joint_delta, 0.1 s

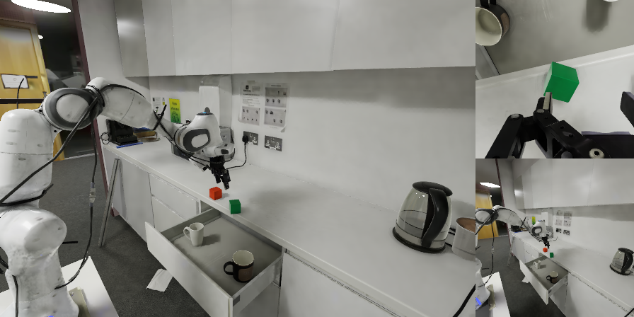R joints 23 15 -25 -108 8 136 7, 675 -7 138, 24 -2 -97, 19 98 2, 76. Camera 48 -762 578, 66 69 -30, 73 -69 1

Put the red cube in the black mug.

R505570512611497411541500
